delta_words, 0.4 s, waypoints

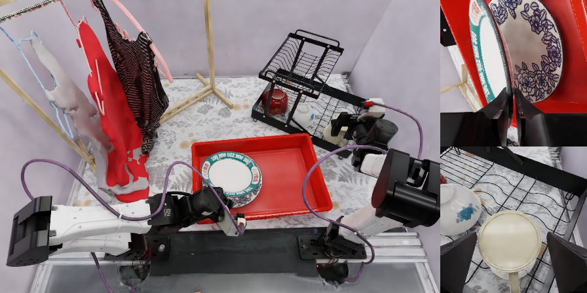R 438 730 540, 0 22 97, 100 2 0, 88. L -16 734 276, 61 65 46, -29 72 -63, 6. Camera 850, -2 86 52, 100 3 0

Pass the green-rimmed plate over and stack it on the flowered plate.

R left 2 down 12 away 14 tipaway 2 tipright 1 open 1 L left 1 down 25 near 7 tipnear 2 close 6
